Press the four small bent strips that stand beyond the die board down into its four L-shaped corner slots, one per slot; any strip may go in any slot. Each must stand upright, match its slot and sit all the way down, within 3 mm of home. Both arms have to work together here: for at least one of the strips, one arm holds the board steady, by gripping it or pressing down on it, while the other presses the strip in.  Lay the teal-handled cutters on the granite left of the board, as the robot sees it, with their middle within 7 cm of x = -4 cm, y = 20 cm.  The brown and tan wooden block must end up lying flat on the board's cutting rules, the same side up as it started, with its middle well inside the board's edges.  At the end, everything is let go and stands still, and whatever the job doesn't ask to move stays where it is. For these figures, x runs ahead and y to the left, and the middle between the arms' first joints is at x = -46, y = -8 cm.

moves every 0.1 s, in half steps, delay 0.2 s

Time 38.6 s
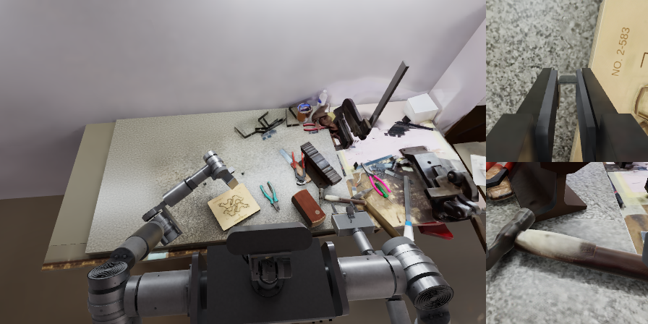C557 R601789379493540591600497509080e623759230 L470794411518597516566501425009e403746347

L525510476499510502500e519514490
L569526435497530503500e557536472
L582526425499532502500e564538467
L548512457498514499500e534520481
L516502487
hold
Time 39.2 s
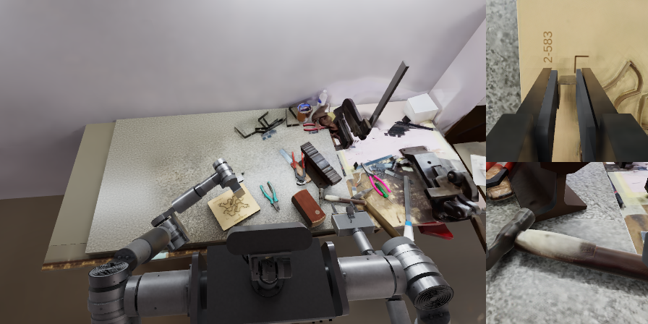C557 R601789379493540591600497509080e623759230 L481798401518598512553501415009e410751344

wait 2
L499502502
L500504503
L503504503
L503504503501500498500
L500504503
L500504503
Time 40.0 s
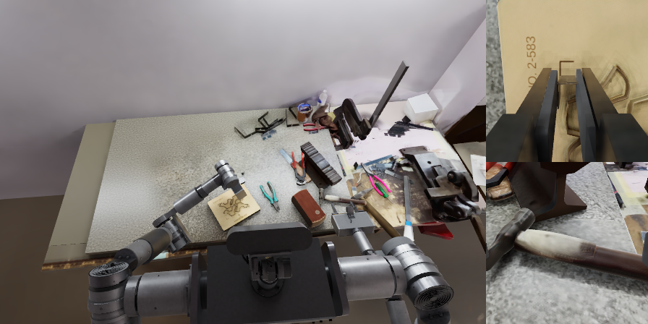C557 R601789379493540591600497509080e623759230 L482799401518598512553501415009e411751343

L502504501500500497500
L502504501
L500506503
L502506504
